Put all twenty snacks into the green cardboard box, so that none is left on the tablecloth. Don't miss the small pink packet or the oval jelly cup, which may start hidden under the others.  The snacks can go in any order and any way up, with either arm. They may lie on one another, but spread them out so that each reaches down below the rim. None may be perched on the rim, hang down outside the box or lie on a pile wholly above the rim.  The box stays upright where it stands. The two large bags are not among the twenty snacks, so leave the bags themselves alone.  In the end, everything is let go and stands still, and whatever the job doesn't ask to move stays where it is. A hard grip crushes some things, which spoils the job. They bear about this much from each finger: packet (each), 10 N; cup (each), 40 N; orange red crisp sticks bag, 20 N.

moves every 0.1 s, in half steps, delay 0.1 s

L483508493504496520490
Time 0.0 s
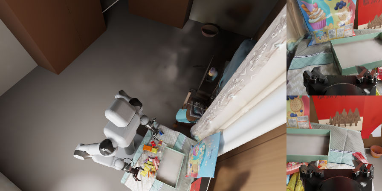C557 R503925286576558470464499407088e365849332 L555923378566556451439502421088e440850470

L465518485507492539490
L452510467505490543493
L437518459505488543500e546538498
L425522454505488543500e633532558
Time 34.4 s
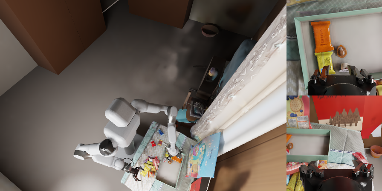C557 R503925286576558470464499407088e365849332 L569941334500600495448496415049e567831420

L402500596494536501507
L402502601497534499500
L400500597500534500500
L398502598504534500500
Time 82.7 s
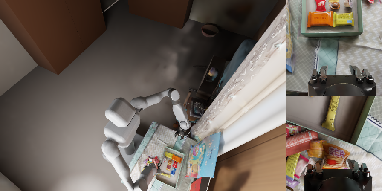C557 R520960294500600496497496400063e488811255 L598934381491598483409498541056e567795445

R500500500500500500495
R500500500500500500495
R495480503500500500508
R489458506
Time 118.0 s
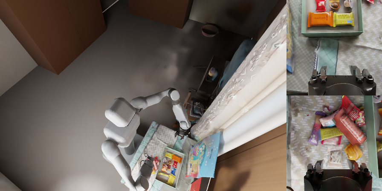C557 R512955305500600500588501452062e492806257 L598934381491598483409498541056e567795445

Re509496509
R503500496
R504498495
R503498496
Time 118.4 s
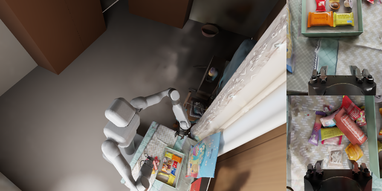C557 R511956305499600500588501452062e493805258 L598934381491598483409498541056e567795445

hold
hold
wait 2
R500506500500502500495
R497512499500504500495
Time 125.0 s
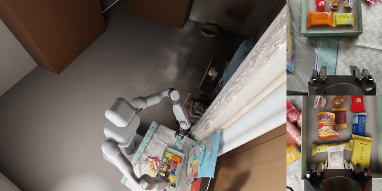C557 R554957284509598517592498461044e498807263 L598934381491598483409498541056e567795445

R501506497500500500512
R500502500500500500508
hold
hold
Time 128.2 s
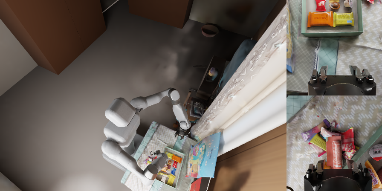C557 R533953316484599495595517528056e509807276 L598934381491598483409498541056e567795445

R498506508498502505500e487536489
R497510504
R500512504
R498514501
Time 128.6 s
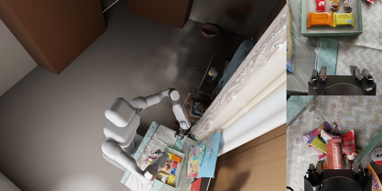C557 R532954317481598494594520527056e508813276 L598934381491598483409498541056e567795445

R498514501e483532486
R497516499e479538482
R495514503
R499510503
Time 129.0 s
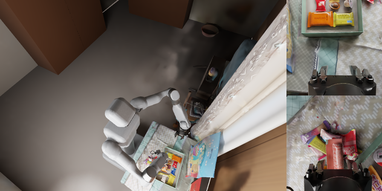C557 R532957317481598494594520527056e506818274 L598934381491598483409498541056e567795445

R501508502
R501508502e486522491
R499506503e483524489
R497506504
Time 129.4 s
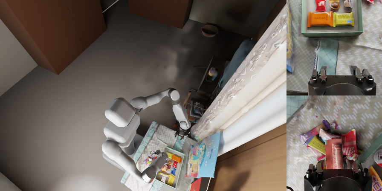C557 R532959317481598494594520527056e505820274 L598934381491598483409498541056e567795445

R501504502
R500504500
R499504503e487518493
R499504503e486520491
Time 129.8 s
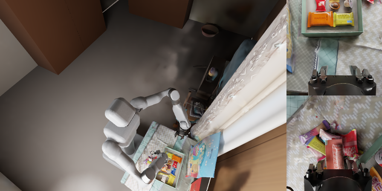C557 R531960317481598494594520527056e503823273 L598934381491598483409498541056e567795445

R499504503
R500504500
hold
R500504500
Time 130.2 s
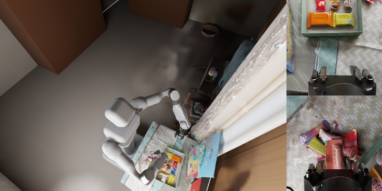C557 R531961317481598494594520527056e502825272 L598934381491598483409498541056e567795445

R500504500e487518493
R500504500e485522492
R497504504
hold
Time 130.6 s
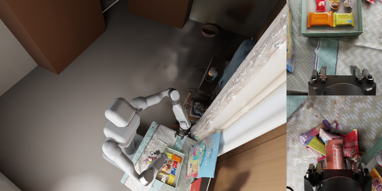C557 R531961317481598494594520527056e500827271 L598934381491598483409498541056e567795445

R500502500
R500504500
R500504500e489516497
R501504502e486518496
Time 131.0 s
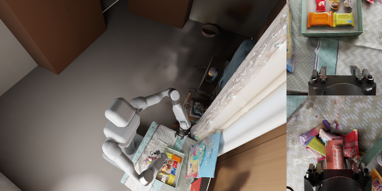C557 R531962317481598494594520527056e499828271 L598934381491598483409498541056e567795445

R499504503
R498504501
hold
hold
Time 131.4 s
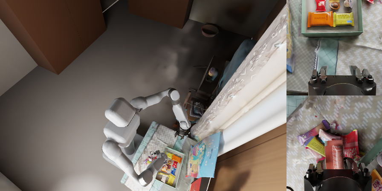C557 R531962317481598494594520527056e498830271 L598934381491598483409498541056e567795445

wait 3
R500502500500500500495
R500500500500500500495
R500500500500500500495
R500500500500500500495
R500500500500500500495
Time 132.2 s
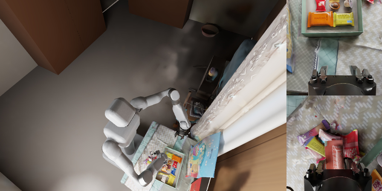C557 R531963317481598494594520527050e498831271 L598934381491598483409498541056e567795445

R500500500500500500495
R500500500500500500495
R500500500500500500495
R500500500500500500495
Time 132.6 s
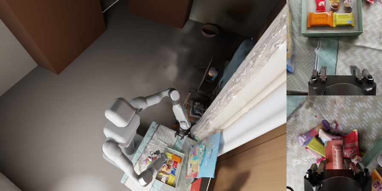C557 R531963317481598494594520527044e498831271 L598934381491598483409498541056e567795445

R500500500500500500495
hold
hold
R499482503500500500508
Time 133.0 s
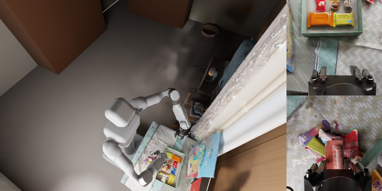C557 R531963317481598494594520527042e498830271 L598934381491598483409498541056e567795445

R498464505
R502434512
R502414517
R523414513507510492500e473468458
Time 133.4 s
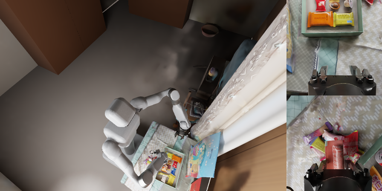C557 R530954317481598493594520526042e497826268 L598934381491598483409498541056e567795445

R538424507511522483500e453480446
R523458501508516489500
R505484509504504495500
R499496507
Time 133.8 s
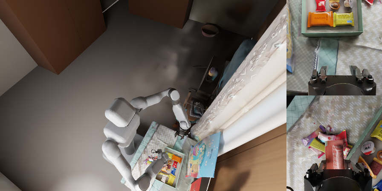C557 R536942318488599500598512517042e492821261 L598934381491598483409498541056e567795445

R498498505
R500498504
R500498504
R500498504
R499500503
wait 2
R528492494507516492500
R556486486513532482500
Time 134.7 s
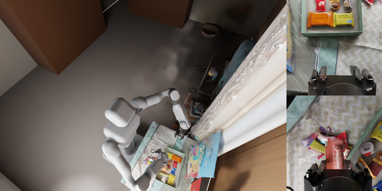C557 R536942319489599502598510515042e491822260 L598934381491598483409498541056e567795445

R596490467515538481500
R617496464515538485500
R635502455512540489500
R634506453510540493500
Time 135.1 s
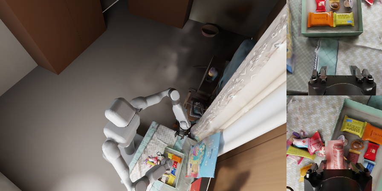C557 R556940314503599513599498490042e487826259 L598934381491598483409498541056e567795445

R613530457507538496500
R593550461504538500500
R549558473504528503500
R522548481501516502500
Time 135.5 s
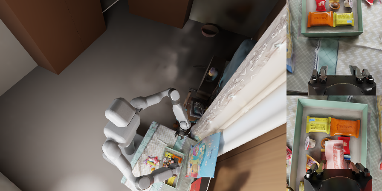C557 R577946309509598518594498466042e493833267 L598934381491598483409498541056e567795445

R506536486499508503500
R503524494
R502512495500500500514
R499508494500500500512
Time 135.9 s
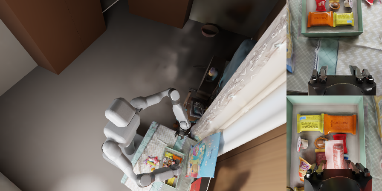C557 R579952308509598518592499461044e495837272 L598934381491598483409498541056e567795445

R500504496500500500509
R500502496
R500502496
R500502496
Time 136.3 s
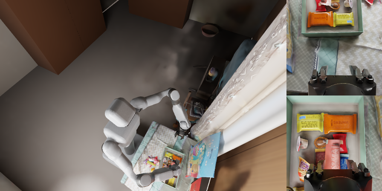C557 R579953307509598518592499461054e495837272 L598934381491598483409498541056e567795445

hold
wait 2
R497484499
R497468499
R485444497502518499500
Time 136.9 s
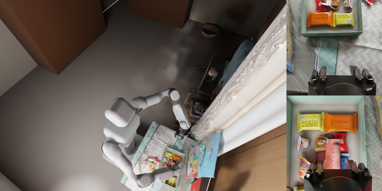C557 R578951307509598518592499461054e494836270 L598934381491598483409498541056e567795445

R470430500505534497500
R435444501508540498513
R404462507509542500513
R375482488502546508509e489350442
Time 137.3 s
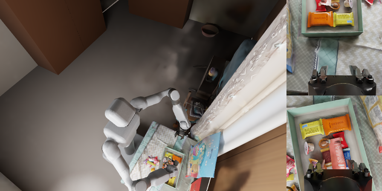C557 R571941307515597520580500440061e486828259 L598934381491598483409498541056e567795445

R359492478498552513500e474382452
R347498478493556517500e471410463
R345502481492552523500e466440471
R364512492489546522500
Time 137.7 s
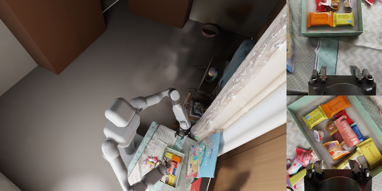C557 R547940303513598513553504415066e482810251 L598934381491598483409498541056e567795445

R384522495488544520500
R418546503489538517500e512522509
R453560505491530514500e542522527
R481554499493514508500
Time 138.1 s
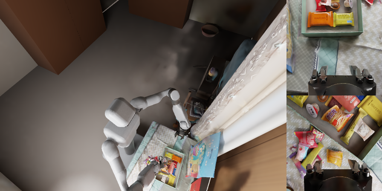C557 R527946303502600502523502403066e480811250 L598934381491598483409498541056e567795445

R493544490
R500528496
R501520497e534482520
R502510499e532476517
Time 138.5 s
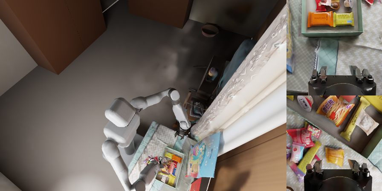C557 R525954302499600501519501402066e484815253 L598934381491598483409498541056e567795445

R505500493
R502498495
hold
hold
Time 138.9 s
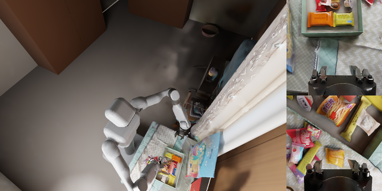C557 R525955302499600500520500402066e488812255 L598934381491598483409498541056e567795445

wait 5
R502506499504502500500
R506510499509504500500
R508512493507504501500e517486511
R507512496e531482520
R506512494
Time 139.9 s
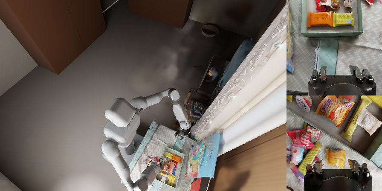C557 R526957302499600505517506402066e489811256 L598934381491598483409498541056e567795445

R503514496
R500516500
R501514502e525492521
R500512500e528488523
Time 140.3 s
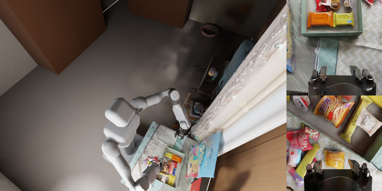C557 R526959302499600505517505402066e492811258 L598934381491598483409498541056e567795445

R504506495
R504506495
R503508501
R501508502
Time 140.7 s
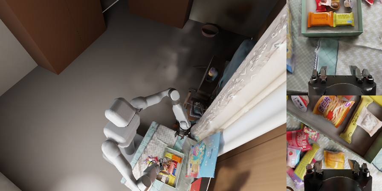C557 R526961302499600505517505402066e495810260 L598934381491598483409498541056e567795445

R501508502e514498513
R503506501e516496512
R504504498
R504504498
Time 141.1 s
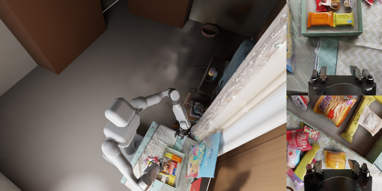C557 R526962302499600505517505402066e496810262 L598934381491598483409498541056e567795445

R503504501
R501504502
R501506502
R501506502
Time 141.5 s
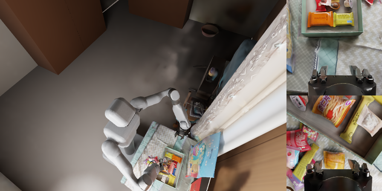C557 R526962302499600505517505402066e497810262 L598934381491598483409498541056e567795445

R501504502
R501504502
R501506502
R500506500
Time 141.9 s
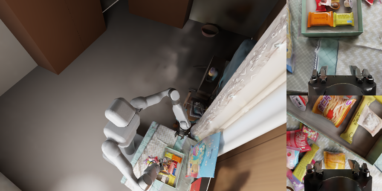C557 R526963302499600505517505402066e497810262 L598934381491598483409498541056e567795445

R500504500
R500504500
R501504502e508500507
R503506501e508500507
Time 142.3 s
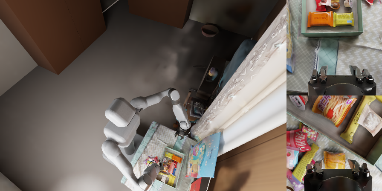C557 R526964302499600505517505402066e497811262 L598934381491598483409498541056e567795445

R500500500
R500500500
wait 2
R500500500500500500495
R500500500500500500495
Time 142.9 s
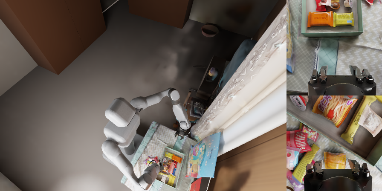C557 R526964302499600505517505402066e498811263 L598934381491598483409498541056e567795445

R500500500500500500495
R500500500500500500495
R498502501500500500495
R498502501500500500495
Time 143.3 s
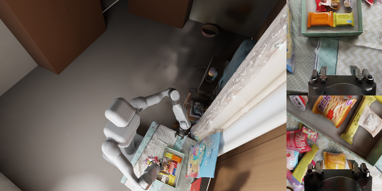C557 R526964302499600505517505402061e498810263 L598934381491598483409498541056e567795445

R500500500500500500495
hold
hold
hold
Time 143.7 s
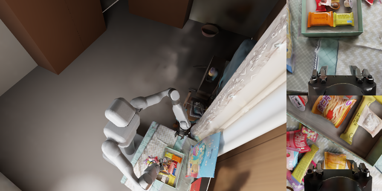C557 R526963302499600505517505402056e498810263 L598934381491598483409498541056e567795445

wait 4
R500500500500500500505
R500500500500500500505
R500500500500500500496
R500500500500500500495
R500500500500500500495
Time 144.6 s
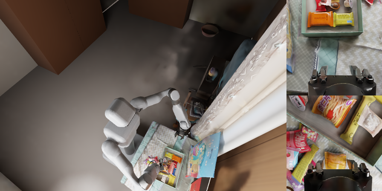C557 R526963302499600505517505402058e498810263 L598934381491598483409498541056e567795445

hold
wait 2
R497480499
R496460500
R496428497
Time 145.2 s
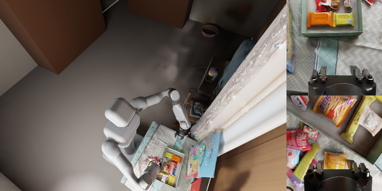C557 R526961302499600505517505402056e497808262 L598934381491598483409498541056e567795445

R494408501
R506416499499512489500
R514436497498524479500
R504468500500516487500
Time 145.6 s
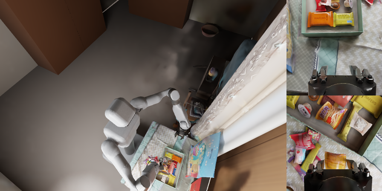C557 R526946301505600503511503401056e493797257 L598934381491598483409498541056e567795445

R498488505
R504494500
R504496500
R504496500
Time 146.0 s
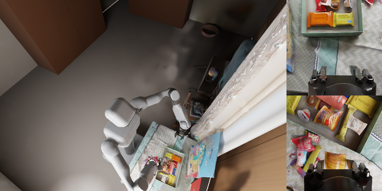C557 R526944301508600503507503400056e489796255 L598934381491598483409498541056e567795445

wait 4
R518488491498520488500
R536476483497540474500
R558490473496544475500
R580510466494544480500
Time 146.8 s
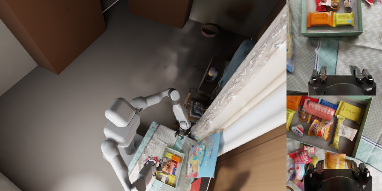C557 R533940298520598498488501401056e486797252 L598934381491598483409498541056e567795445

R572540468491540482500e509576509
R546566475489536488500e514596517
R511568492494522497500
R508550498497506499500
